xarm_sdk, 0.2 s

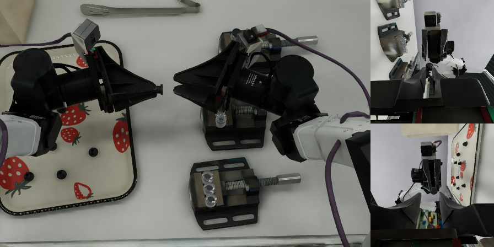R 343 -3 171, 40 92 -4, -4 -3 -100, 40. L 336 55 162, 30 -95 -6, 6 -4 100, 10. Camera -5 5 857, 37 -2 -93, -1 -100 2
right.set_servo_cartesian([343.4, -2.7, 170.8, -92.4, 1.8, -23.5])
right.set_gripper_position(387)
left.set_servo_cartesian([336.3, 55.1, 161.9, 93.2, 2.7, 17.7])
left.set_gripper_position(102)

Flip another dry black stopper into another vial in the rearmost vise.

right.set_servo_cartesian([335.2, 4.9, 174.6, -91.0, 1.0, -24.5])
right.set_gripper_position(389)
left.set_servo_cartesian([329.8, 49.8, 174.4, 90.5, 1.1, 15.7])
left.set_gripper_position(0)
